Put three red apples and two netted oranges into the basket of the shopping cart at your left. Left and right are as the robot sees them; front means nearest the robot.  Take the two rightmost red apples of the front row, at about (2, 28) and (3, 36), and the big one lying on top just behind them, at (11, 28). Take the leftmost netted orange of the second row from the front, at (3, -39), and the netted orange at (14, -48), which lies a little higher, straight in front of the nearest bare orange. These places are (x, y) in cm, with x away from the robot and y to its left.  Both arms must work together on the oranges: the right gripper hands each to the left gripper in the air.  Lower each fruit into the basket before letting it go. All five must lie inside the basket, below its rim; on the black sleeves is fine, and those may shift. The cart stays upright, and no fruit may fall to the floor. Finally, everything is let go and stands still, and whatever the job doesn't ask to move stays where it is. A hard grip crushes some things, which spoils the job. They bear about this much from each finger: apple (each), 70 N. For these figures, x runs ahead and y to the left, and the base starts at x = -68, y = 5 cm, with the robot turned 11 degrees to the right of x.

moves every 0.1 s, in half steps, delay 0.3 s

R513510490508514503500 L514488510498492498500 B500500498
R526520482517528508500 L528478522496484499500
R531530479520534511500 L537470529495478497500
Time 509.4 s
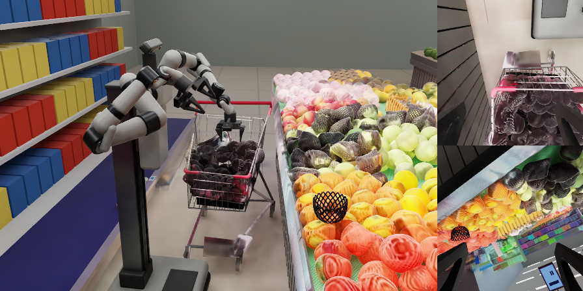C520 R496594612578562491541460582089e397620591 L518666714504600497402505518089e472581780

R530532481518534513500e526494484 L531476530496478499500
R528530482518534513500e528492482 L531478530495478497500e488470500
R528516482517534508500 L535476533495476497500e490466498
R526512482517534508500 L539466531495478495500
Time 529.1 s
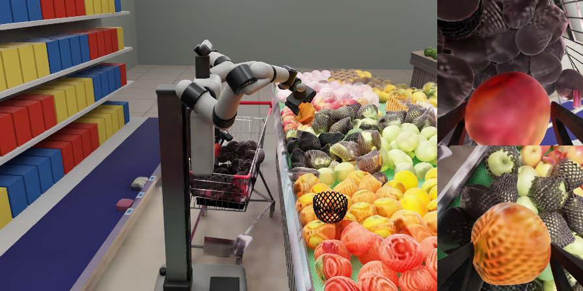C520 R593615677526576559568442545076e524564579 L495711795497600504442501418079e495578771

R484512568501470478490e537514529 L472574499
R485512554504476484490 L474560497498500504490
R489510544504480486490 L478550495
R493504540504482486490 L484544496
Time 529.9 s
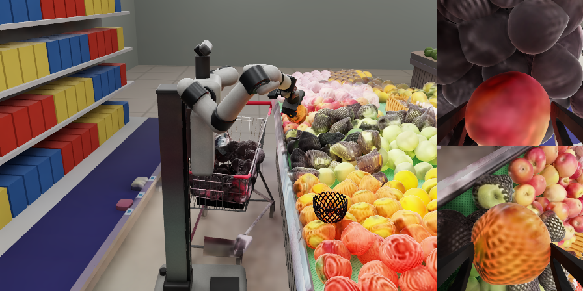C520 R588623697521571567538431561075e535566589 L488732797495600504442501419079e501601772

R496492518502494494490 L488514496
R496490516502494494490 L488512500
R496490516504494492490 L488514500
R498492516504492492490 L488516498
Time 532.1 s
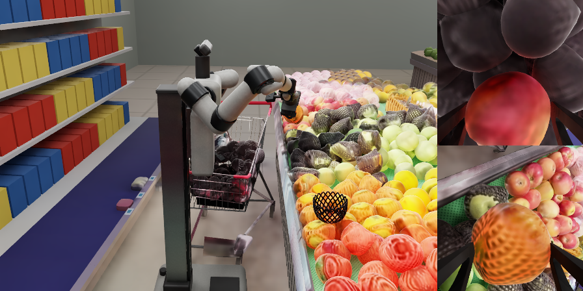C520 R587624703519568570527427563075e538567593 L486739797495600504441500419080e501609771

hold
hold
L506466496494498496500
L512432490488498490500
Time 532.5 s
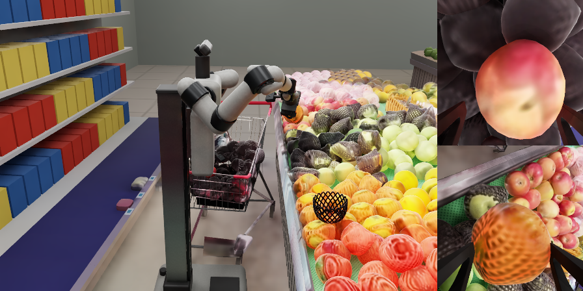C520 R587624703519568570527427563075e538567593 L486739797495600504441500419088e500607771

L516394494484496486500
L530378495484496482500
L542378485480496480500
L549386475479496478500
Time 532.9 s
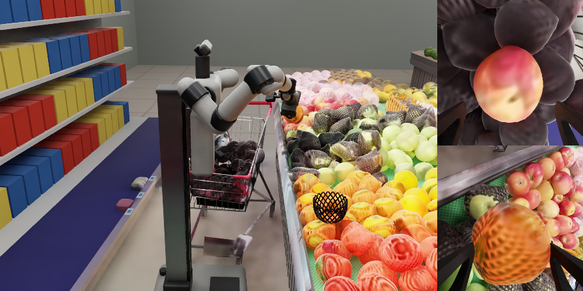C520 R587624703519568570527427563075e538567593 L487729794499600496443496418088e499598772

L561398463477496479500
L567404450477496479500
L575412446477496477500
L577414444475494477500
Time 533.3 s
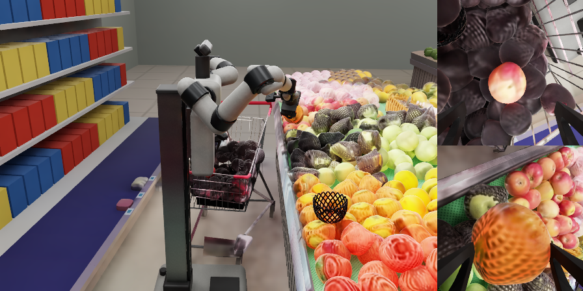C520 R587624703519568570527427563075e538567593 L496707787513597480445490417088e495578772

L577418444475494479500
L577418442475496477500
L579416442475496477500
L577416442473494477500
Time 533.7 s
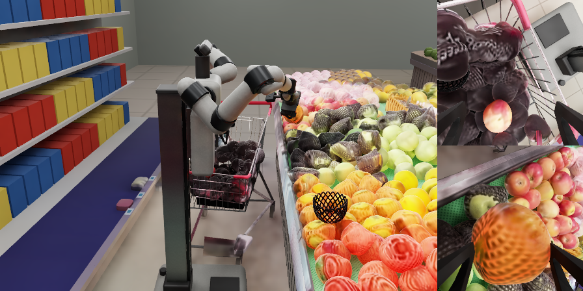C520 R587624703519568570527427563075e538567593 L510690776528589464446484417088e490565768

L579416442473494477500
L579418442475494475500
L579416442475496475500
L577416440473496477500
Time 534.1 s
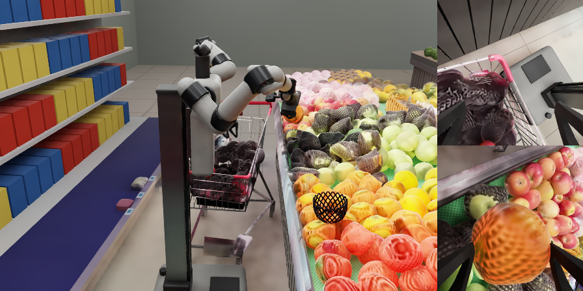C520 R587624703519568570527427563075e538567593 L525675763543575450446476419088e484558764

L577418442475496477500
L575420442475494477500
L573422442475494479500
L573420442475496479500
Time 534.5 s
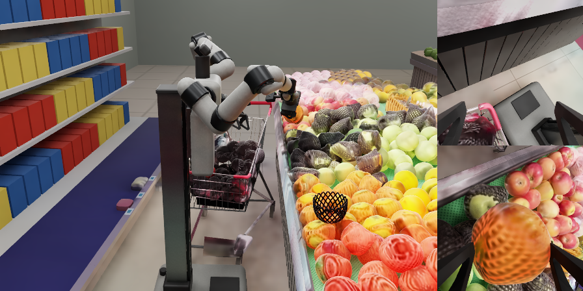C520 R587624703519568570527427563075e538567593 L541659751556557439445471422088e480553761

L571420442475498479500
L569422440475496479500
L566424434476496481500
L566422428475498479500
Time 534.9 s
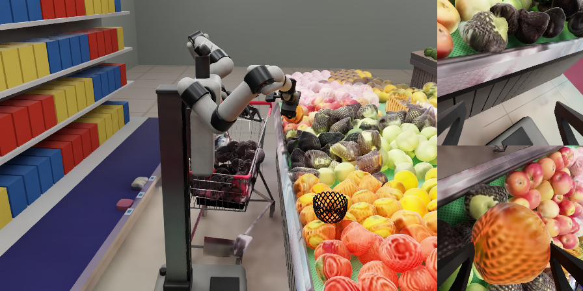C520 R587624703519568570527427563075e538567593 L555644741565536434443466425088e477552760

L558428427478496481500
L548434421478496481500
L533460441486498488500
L519486468494500496500
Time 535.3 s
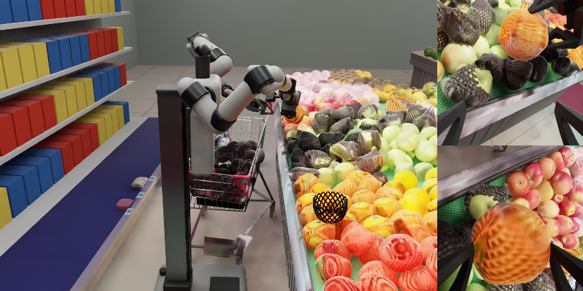C520 R587624703519568570527427563075e538567593 L567629728571516431440461430088e477554761

L514496484
L512498488
L512498488
L510500488
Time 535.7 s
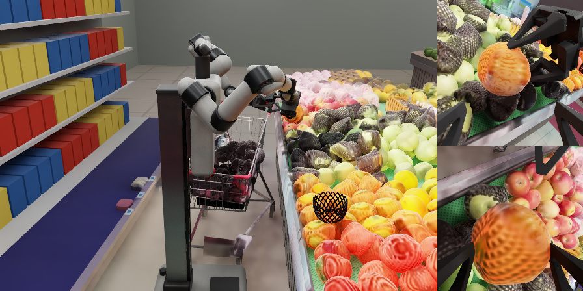C520 R587624703519568570527427563075e538567593 L572624719572507431439460432088e479556763

L510500488e498514506
L510500488e498514506
L510498490
L508494492
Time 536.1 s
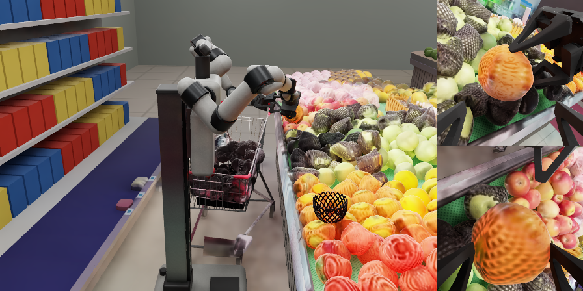C520 R587624703519568570527427563075e538567593 L574624717572507431439459432088e480558764

hold
hold
hold
L524506487
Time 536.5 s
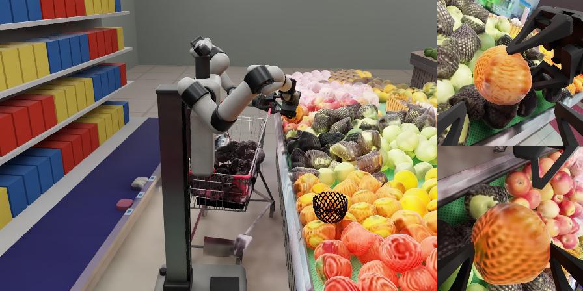C520 R587624703519568570527427563075e538567593 L575624716572506431439460432088e481559765

L541512477
L535512477
L523512477
L522512481
L521508477
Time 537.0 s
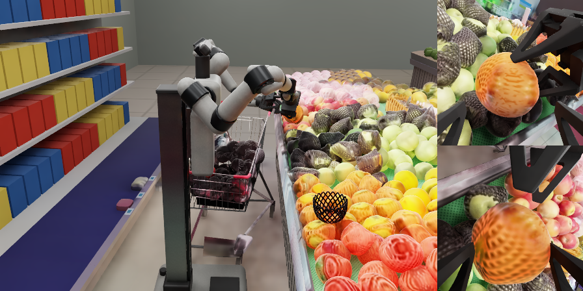C520 R587624703519568570527427563075e538567593 L581624713572506430437461432088e485562767

L518508480
L514508486
L512508490
L510508492
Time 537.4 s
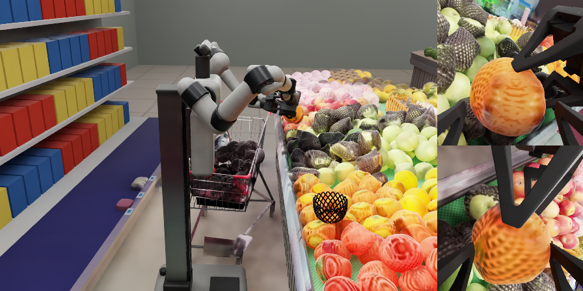C520 R587624703519568570527427563075e538567593 L585625709572506431438461432088e490565768

L508508492
L508506492
L508506490
L506506490
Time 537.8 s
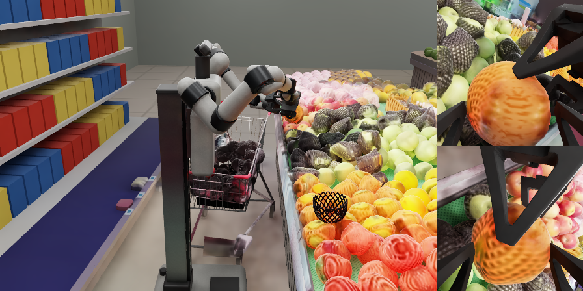C520 R587624703519568570527427563075e538567593 L587625707572506431438461432088e492567769

L502506492
L498506494
L498504496
L498506496
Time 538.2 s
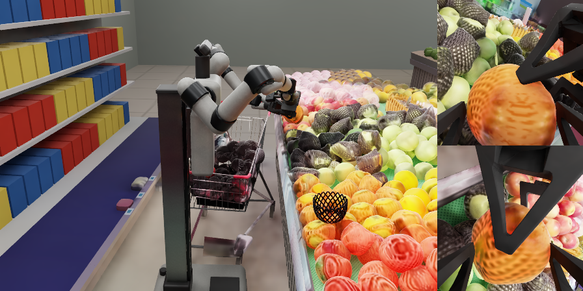C520 R587624703519568570527427563075e538567593 L589626707572506431438461432088e493567769

L498506498
L498504498
hold
hold
L498502500500500500491
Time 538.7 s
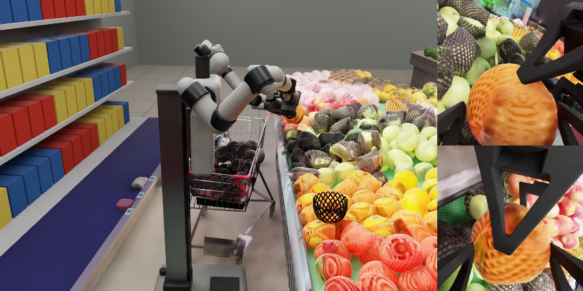C520 R587624703519568570527427563075e538567593 L589626707572507431438461432089e494568769

L498502500500500500491
L498502500500500500482
L500500500500500500482
L500500500500500500482
L500500500500500500491
L500500500500500500491
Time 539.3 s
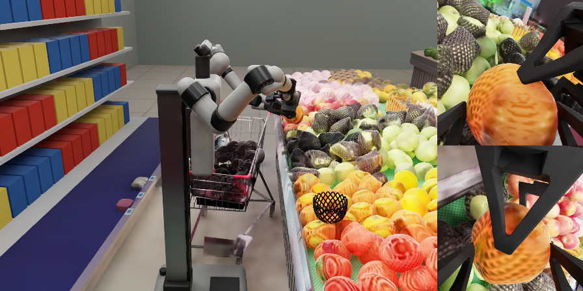C520 R587624703519568570527427563075e538567593 L589626707572507431438461432086e494568769

L498500500500500500491
hold
hold
hold
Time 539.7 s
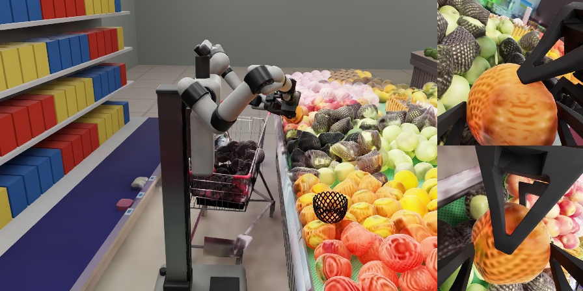C520 R586624703519569570527428563075e538567593 L589626707572507431439461432085e494568769

R500500500500500500516
R500500500500500500517
R500500500500500500513
L504494500
L504494500
L504494500
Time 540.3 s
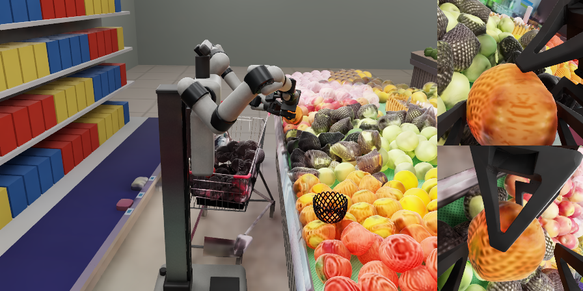C520 R586624703519568571527427563089e538567593 L588627707572507431439460432085e494568769

L502496500
R496484480
R489464462
R493454444500504500500 L482496520
R495458436500506504500 L463496539
R500472434500510508500 L453510551506500504490
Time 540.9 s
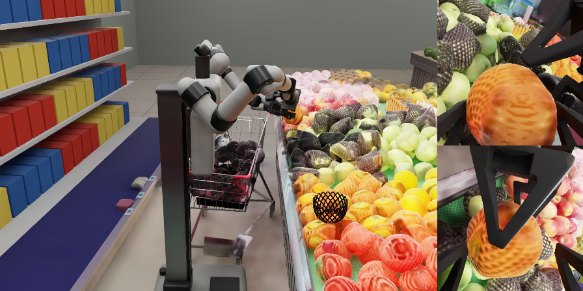C520 R585620701519568571525427563089e536567590 L588627707572507431439460432085e492567769

R508480436502512508500 L455518541510502506490
R512490432502516512500 L453530535514506510490
R516494428502518514500 L451542537518506514490
R516494428502518514500 L453544541520506514490
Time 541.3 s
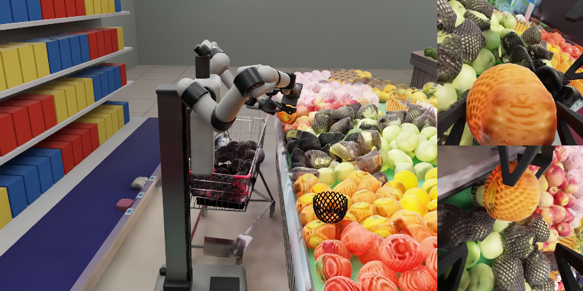C520 R586613689521567571531426560089e527568580 L581629715572511431440461431085e487563767

R516494428502520514500 L453542539520506512490
R514494428502520514500 L453544537518506512490
R516494428504520514500 L451546535518506514490
R520494425504520516500 L449548533518506516490
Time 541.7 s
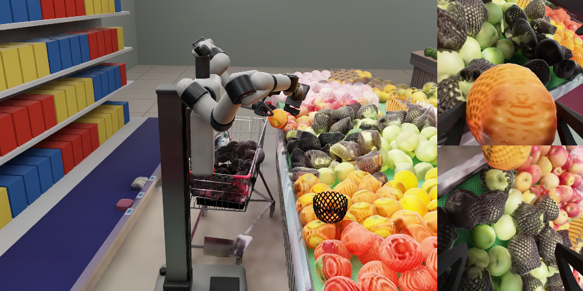C520 R589612675524568570544428554089e520573573 L572637721567526430440464429085e482560765

R518496426502520516500 L447550533518506516490
R520494425502522516500e467540477 L447550533518506514490
R520492425504522514500e468538481 L445552533518506516490
R518498426504522516500 L445552531518504516490
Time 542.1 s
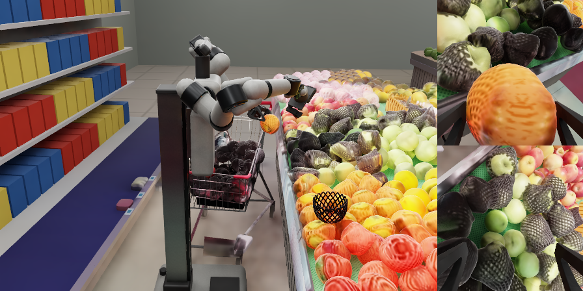C520 R592611661526568568557432547089e513579567 L563646727561541432439468427085e479557763

R516502424504522518500 L445550531518504516490
R518494426504520516500 L445552533518504516490
R518494426502520516500 L447552535518504516490
R518498428502522516500 L445552535518504516490
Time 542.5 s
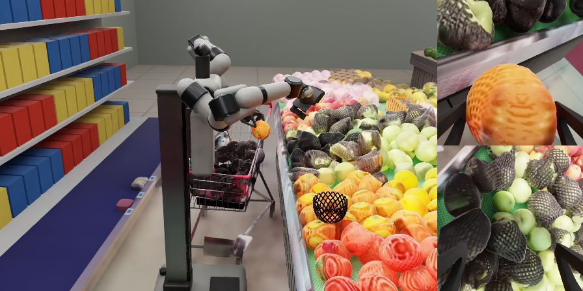C520 R596609647530569566568436536089e508584564 L553656733553554435439472426085e478556763

R518500430502522516500 L445550533518506516490
R518500428502522516500 L445550533520506516490
R518502426502522516500 L445552533520504516490
R518504428500522516500 L443552531518504516490
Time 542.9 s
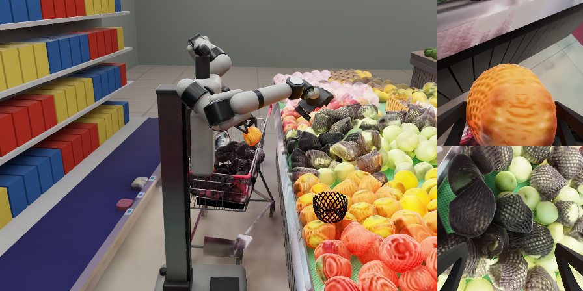C520 R601608633533571563578442525089e504588562 L543665739544567440438475426085e478556762

R518508428500522516500 L443552533518506516490
R518510430498522516500 L445552529518506516490
R520512427496524518500 L445552529518506516490
R520514427496524518500 L445550527518506516490
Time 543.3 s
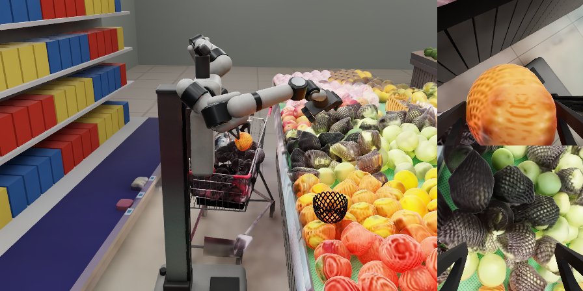C520 R605608619535573558585450512089e503589562 L533675746535579449437480425085e479557763

R520516429494524516500 L445550529518506516490
R520520433492524518500 L443550529518506516490
R520522435490524518500 L443552529518506518490
R522522435490524518500 L441552529518506518490
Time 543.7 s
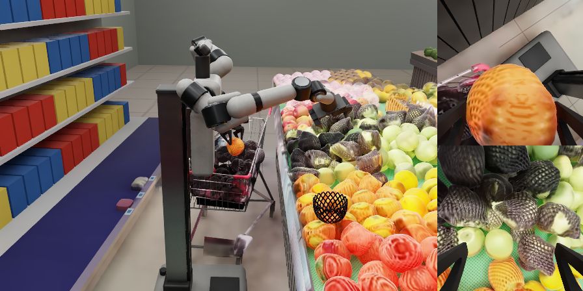C520 R610610604537577551591458498089e504588562 L523685752526588459436484425084e482559765

R522526437490524520500 L445552527518506516490
R522530437488526520500 L443552527518506516490
R523534441486526520500 L445554525516506516490
R523534441486526520500 L449558523516506516490
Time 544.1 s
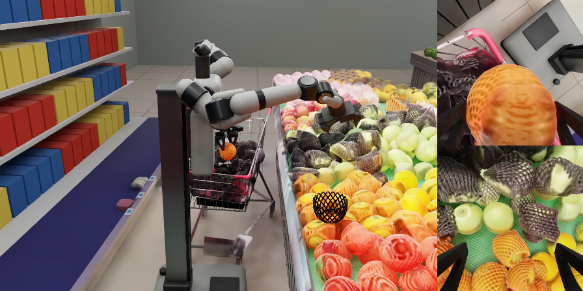C520 R615613591536584541593468483089e507585563 L514694759515594471435487425084e486564767

R523534441486526520500 L453562521516506514490
R523536443486526520500 L456562515516506514490
R521540445486526520500 L460564513514506514490
R519544448488526520500 L464566511514506514490
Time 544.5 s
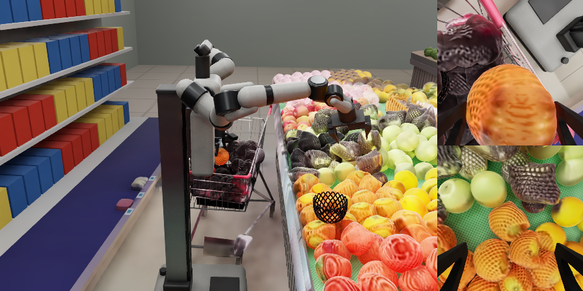C520 R621618578533591526592476469089e514579566 L505705765506598482433490426084e492572770

R519548452490524520500 L474570509514506514490
R519548458490522518500 L480566504512504512490
R509542476494516516500 L484546498506502508490
R504544490496510512500 L484538500506502508490
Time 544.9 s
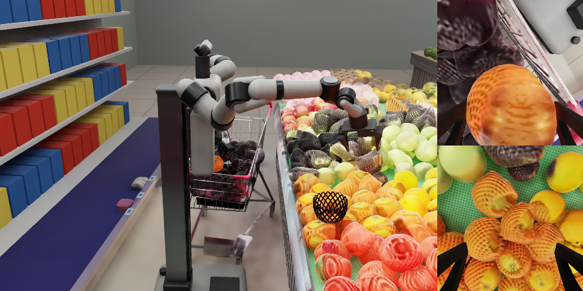C520 R626623566527595513587481454089e522575572 L499718768496600493431493428084e498583772

R502542492498506510500 L484534506508502508490
R502544492500506508500 L488530506508500506490
R500540496500504506500 L488526498
R498534502 L488522502504500504490
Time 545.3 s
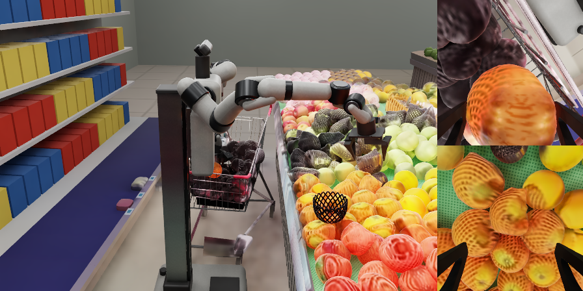C520 R629629562522597507584484448089e529576576 L498727769492600499429493430084e502592772

R498528502 L488518504504502504490
R500526502e508494508 L490514502
R500524502e510492510 L492512504504500504490
R500518504 L492512504
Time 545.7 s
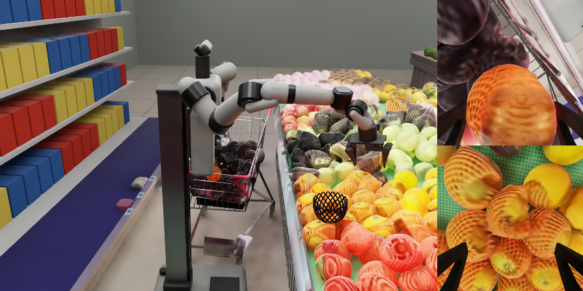C520 R629633561521598506584486447089e531577577 L497731769490599501429493430084e504597771

R506506510 L492512504504500504490
R504510508 L490512502
R500510508 L490506504
R500510506 L490502504
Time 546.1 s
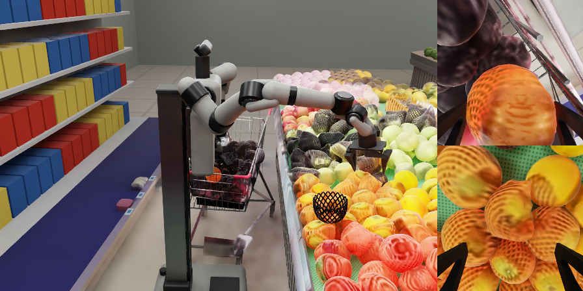C520 R629637560520598506583487446089e532577578 L497733769489599502429493430084e504599771

R498510506 L492500502
R498510506 L492500502
R498510506 L492500502
R498508506 L492500502
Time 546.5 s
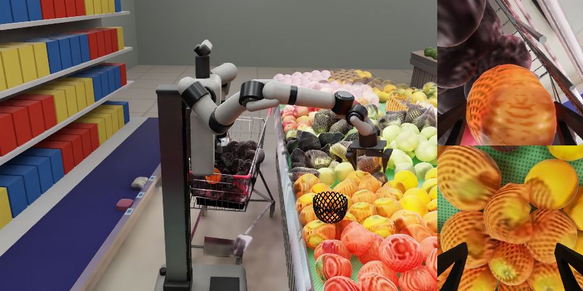C520 R630637560520598506583486446089e533577578 L497734769488599503429493430084e505600771

R498506504 L492500502
R500504502 L496500502
hold
hold
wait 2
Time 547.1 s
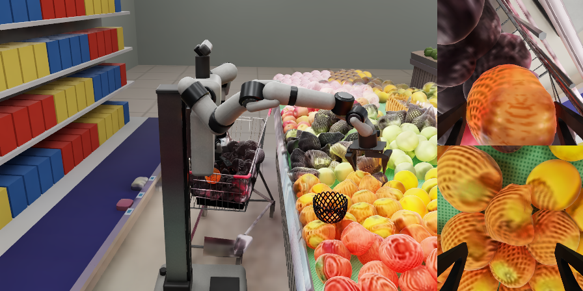C520 R629638561519598506583487446089e533577578 L496734769488599503429493430084e505601771

L498500500500500500514
L498500500500500500507
L498500500500500500505
hold
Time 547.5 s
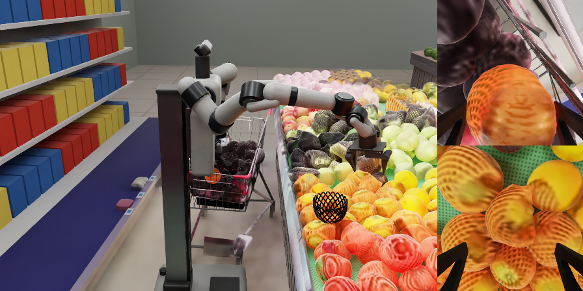C520 R629638561519598506583487446089e533577578 L496734769488599503429494430084e505601771

hold
hold
L502466496
L508430496
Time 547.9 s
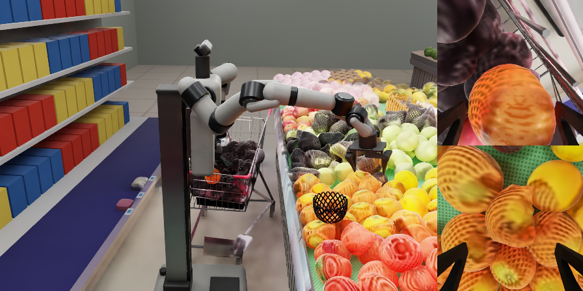C520 R629638561519598506583487446089e533577578 L496734770488599503429494430088e504599771

L526396503
L546382507504500494500
L564382506504500492500
L570386502504500494500
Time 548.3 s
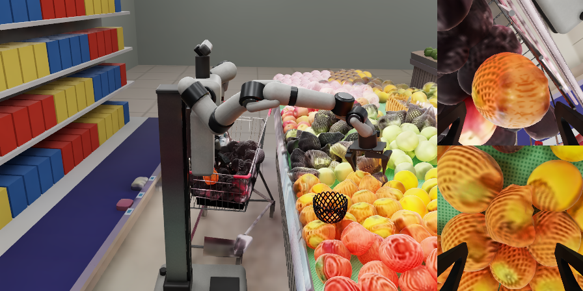C520 R629638561519598506583487446089e533577578 L494723768485599503430491429088e501590771

L590398498504500492500
L602408491506498488500
L610418489506498488500
L612420485504498490500
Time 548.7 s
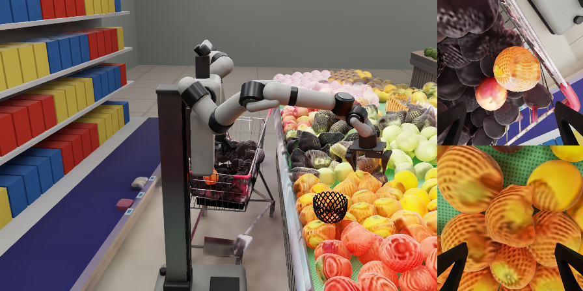C520 R629638561519598506583487446089e533577578 L505702766487599504431493428088e493572770

L610422483504498490500
L608422483504498490500
L606422481502498490500
L609422477502498490500
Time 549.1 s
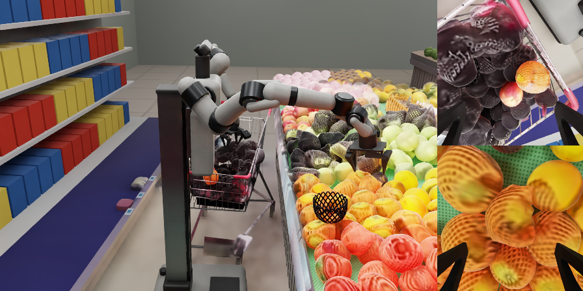C520 R629638561519598506583487446089e533577578 L525687764493599507431500427088e488565768

L607422475502498490500
L607422473502500490500
L605424471504500490500
L607426471504498488500
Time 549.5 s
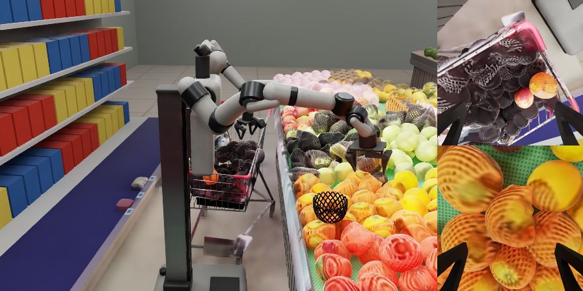C520 R629638561519598506583487446089e533577578 L544672761497600509434505425088e491564768

L599436476504496488500
L591440478506498488500
L579452476506498490500
L575456476504498490500
